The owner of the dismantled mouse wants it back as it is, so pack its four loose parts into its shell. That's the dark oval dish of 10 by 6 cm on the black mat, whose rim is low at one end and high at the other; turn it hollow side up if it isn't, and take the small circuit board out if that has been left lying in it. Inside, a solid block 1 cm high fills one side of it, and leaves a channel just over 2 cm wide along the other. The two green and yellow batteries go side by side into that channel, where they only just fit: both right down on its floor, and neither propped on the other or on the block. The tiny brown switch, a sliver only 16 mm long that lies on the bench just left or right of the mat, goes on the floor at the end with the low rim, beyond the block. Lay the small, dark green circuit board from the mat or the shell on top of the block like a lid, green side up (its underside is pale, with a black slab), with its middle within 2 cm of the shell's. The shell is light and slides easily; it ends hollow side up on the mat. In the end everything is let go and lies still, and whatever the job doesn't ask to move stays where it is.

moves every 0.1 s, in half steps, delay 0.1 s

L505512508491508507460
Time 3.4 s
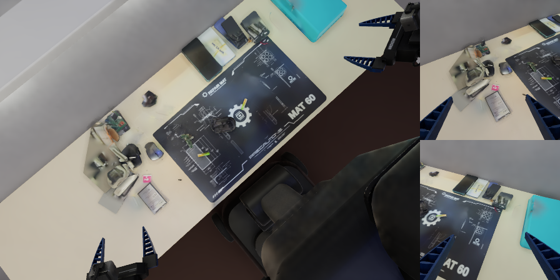C584 R598657336428559535542498591101e655628248 L444656206478557579597502526102e518633136

L508522519483518515460
L515538533472532524460e472470473
L520550544463540531460e463460469
L530562545457546532460
L530562547457548534475
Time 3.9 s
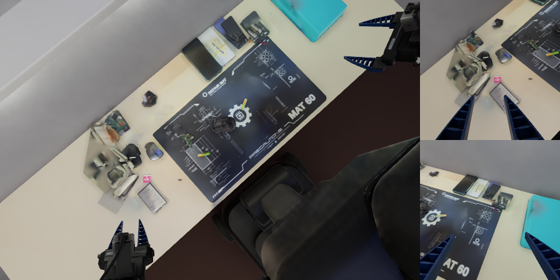C584 R598657336428559535542498591101e655628248 L447667214483573567596527495026e510628134

L530560549459552533490
L534558547459556529500e409468504
L534558545460558525500e394460513
L537560539460560521500
L537560537462562517500
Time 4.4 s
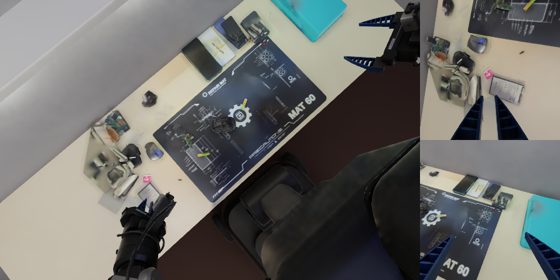C584 R598657336428559535542498591101e655628248 L454682225490590543571537440016e490623139

L537560537462562517500
L539558534465564513500e403480580
L541558534465566509500e410480588
L538560525465566505500
L542560528466566503500
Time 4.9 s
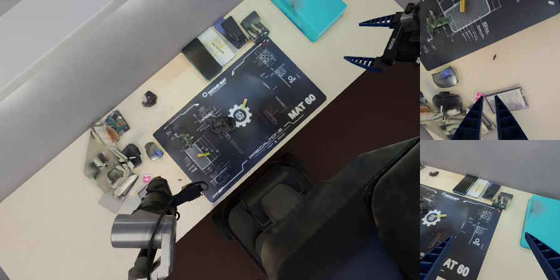C584 R598657336428559535542498591101e655628248 L464697232498599515521515403016e470622157

L538570527472556502500
L532580525478548500500e482518589
L517570512488526501500e485502555
L504552504496508502500
L500528500
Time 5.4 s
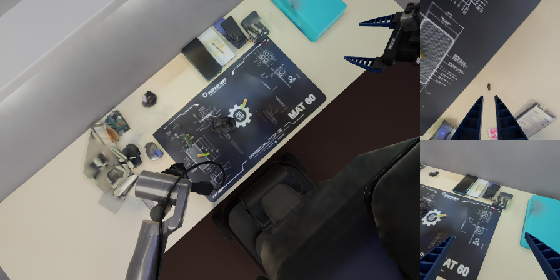C584 R598657336428559535542498591101e655628248 L470714236499600500489500401016e466627174

L502510500
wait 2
L502504500
L502506500
L500508500500498498500
L500508500e483480511
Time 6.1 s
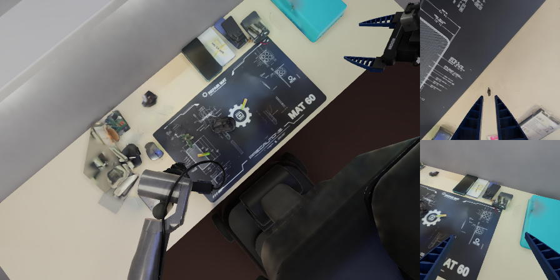C584 R598657336428559535542498591101e655628248 L470716237499600500489500401016e466627175

L500504500e479474512
L494502497
L496506500
L496506500500496502500
L498506502e489488511
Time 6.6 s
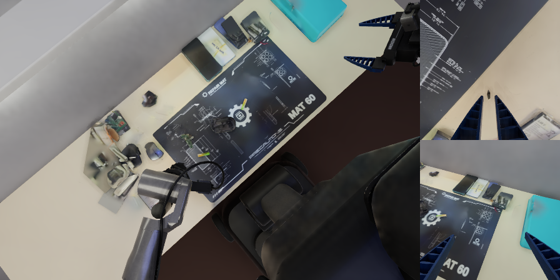C584 R598657336428559535542498591101e655628248 L469718237499600500490500400016e463625177

L500504500e487484511
L494504497
L496506500
L498506500
L500506502500498498500
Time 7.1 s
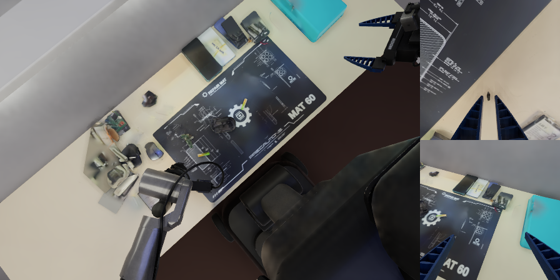C584 R598657336428559535542498591101e655628248 L470719237499600500491500400016e462623178

L500504502e491490509
L500504500e491488511
L496502500
L496504498
hold
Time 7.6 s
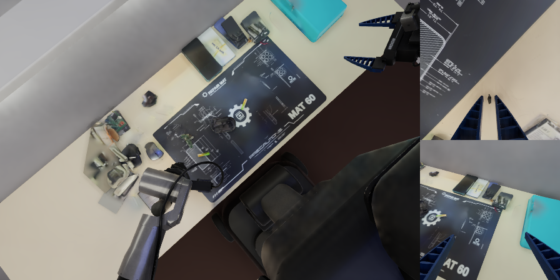C584 R598657336428559535542498591101e655628248 L469720237500600500492500400016e462622179

L500504500
L500506500
L500506500
L500500500
hold
L500498500
L500496500
hold
L498498498
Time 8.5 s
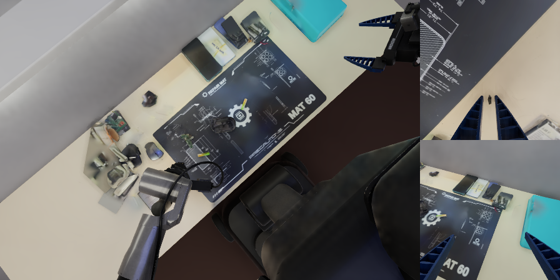C584 R598657336428559535542498591101e655628248 L470720237500600500491500400016e462622179

hold
L498500498500500500489
L500500500500500500489
L500500500
hold
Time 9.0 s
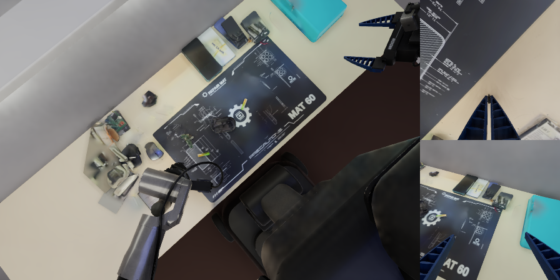C584 R598657336428559535542498591101e655628248 L469720237500600500492500400004e461622179

hold
hold
hold
hold
L500494500500500500496
L500488500
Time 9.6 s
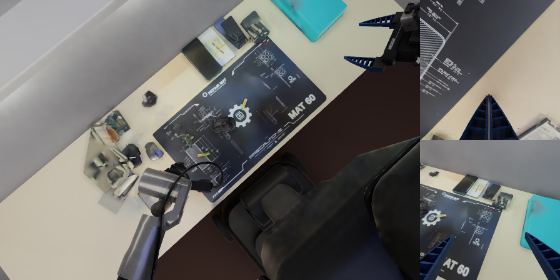C584 R598657336428559535542498591101e655628248 L469720237500600500492500400000e461622179

L498490500
L498494502
hold
hold
hold
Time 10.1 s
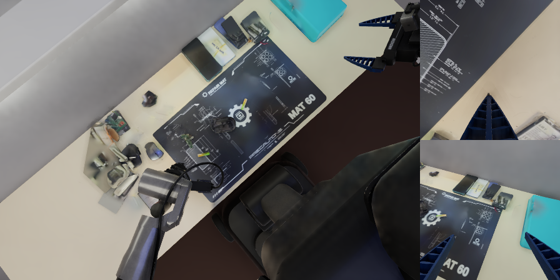C584 R598657336428559535542498591101e655628248 L470719236500600500492500400000e461621179

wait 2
L498498504500500500516
L497500506500500502516
L498502504500500502512
L502502502
L502504500
L502506500e495494510
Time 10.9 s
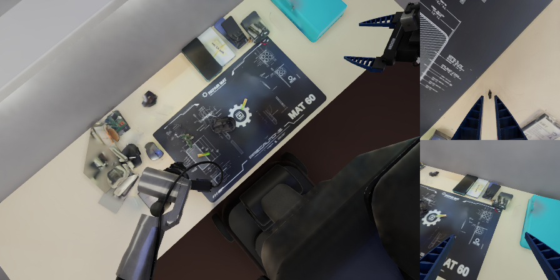C584 R598657336428559535542498591101e655628248 L469719237499600500492500400015e461621179

L502508500e495492510
L500506498
L500504498
hold
L500504500
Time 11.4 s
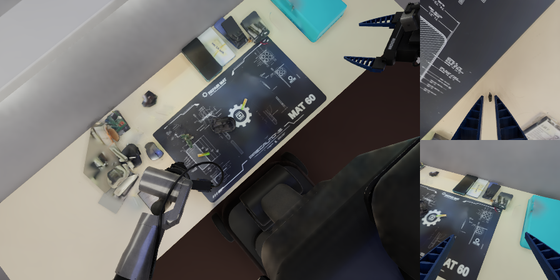C584 R598657336428559535542498591101e655628248 L469720237499600500492500400015e460621180

L500504500
L502504500
L502504500
L500504500
L500504500
L500504500
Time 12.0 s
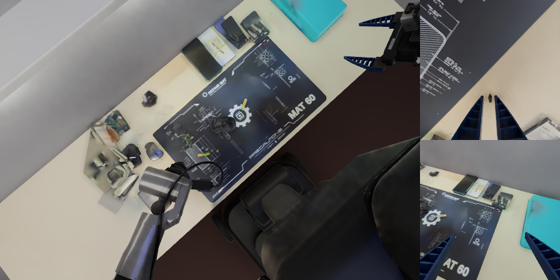C584 R598657336428559535542498591101e655628248 L469720237499600500492500400015e460621181

L502504500e495494506
L500504498e495494506
L500500500
hold
L500498500
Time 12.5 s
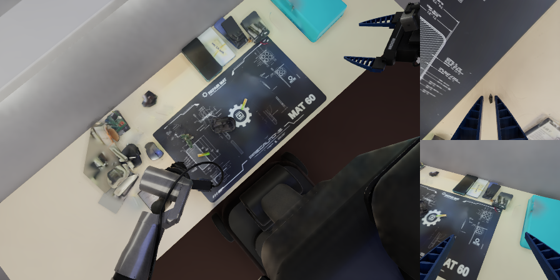C584 R598657336428559535542498591101e655628248 L469721238499600500491500400016e460620181

hold
hold
L498502498
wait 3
L498506498500500500484
L498506498500500500484
L500502498500500500494
hold
hold
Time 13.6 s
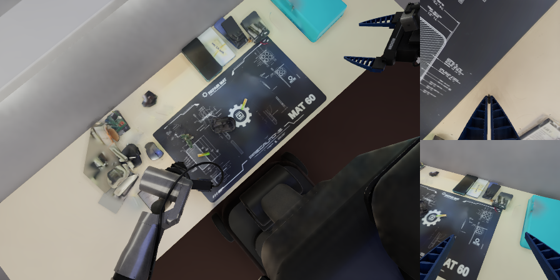C584 R598657336428559535542498591101e655628248 L469721237499600500491500400004e460619181

hold
hold
hold
hold
hold
L500500500
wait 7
R494506499507492493460 L500480500
R488512499513484485460 L500458500
R478518496522472476469 L511436517502510500497
R472524496529462468488e522476520 L521426534502520500497
R466528495531456465500e526470526 L552452567502544502497
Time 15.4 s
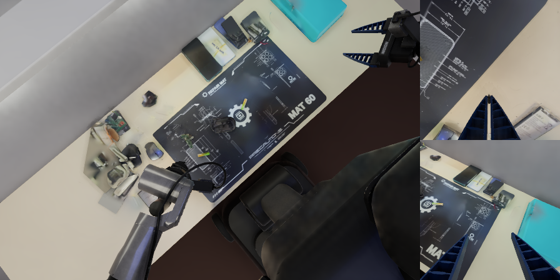C584 R595660337432565532523477595059e656627251 L472710239499600499485499401004e459617186

R471534491532454461500 L574478591502562502497
R469532491531452463500 L597492603500570500497e519512622
R464530493531450465500 L589492600500568502497e527500629
R462530495531448467500 L588492600498570504497
R462528495529448466500 L588494598498570502497
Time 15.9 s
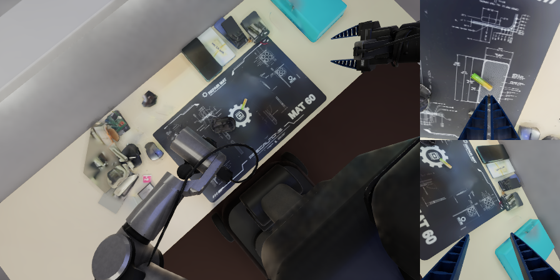C584 R588669336444579526471451582059e660622261 L493707263497600499432497427004e464618210

R464528495525446466500e508476563 L592494598498568502497
R464530493525444468500e506472569 L590494598498566502497e570474617
R466530493523444468500 L584494590498562502497e571468605
R467532491521442468500 L569496584500556502497
R464530495519440470500 L546512552500534500497
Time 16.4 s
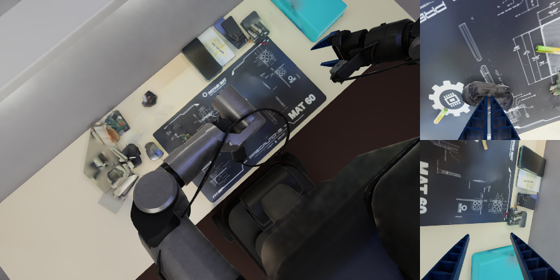C584 R580676335457588521423453544059e660617277 L515707286495600499403495478004e479615235

R466530495517440469500 L524524528500516500497
R468528497517438471500 L505518507e515490515
R468528497514438473500 L506506503e503482512
R468530497512438473500e459470581 L498498502
R466530499510436475500e451474580
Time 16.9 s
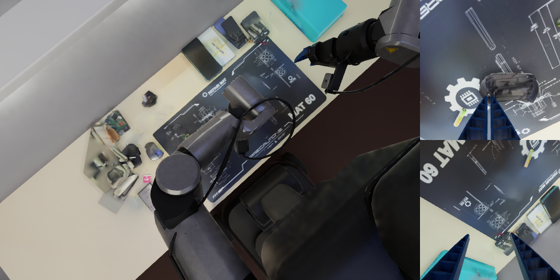C584 R572684334472595513404473489059e652613295 L518710290495600499401495485004e486614241

R468528501508436475500
R466528499508436477500
R462526499506436478500 Le499486506
R464528497502436480500e431500550 Le499484508
R462526499500436482500e428494548 L496498502
